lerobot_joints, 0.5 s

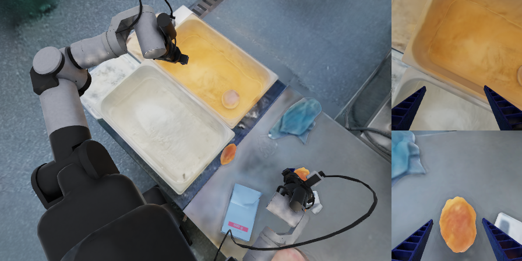R joints -42 -18 14 -71 -11 53 -71, 613 -181 39, 74 7 -66, 8 -100 -1, 86. L joints -24 87 -3 -100 71 90 33, 399 501 234, 31 26 -91, 64 -77 -1, 103. Camera 202 19 958, 16 24 -96, 83 -55 0
{"right_j1.pos": -42.2, "right_j2.pos": -17.8, "right_j3.pos": 13.6, "right_j4.pos": -71.1, "right_j5.pos": -11.5, "right_j6.pos": 52.9, "right_j7.pos": -71.0, "right_grip.pos": 84, "left_j1.pos": -24.5, "left_j2.pos": 87.2, "left_j3.pos": -2.5, "left_j4.pos": -99.9, "left_j5.pos": 70.6, "left_j6.pos": 90.0, "left_j7.pos": 32.7, "left_grip.pos": 99}

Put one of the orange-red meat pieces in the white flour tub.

{"right_j1.pos": -45.1, "right_j2.pos": -18.3, "right_j3.pos": 17.3, "right_j4.pos": -61.9, "right_j5.pos": -12.9, "right_j6.pos": 46.1, "right_j7.pos": -69.0, "right_grip.pos": 71, "left_j1.pos": -24.5, "left_j2.pos": 87.2, "left_j3.pos": -2.5, "left_j4.pos": -99.9, "left_j5.pos": 70.6, "left_j6.pos": 90.0, "left_j7.pos": 32.7, "left_grip.pos": 100}
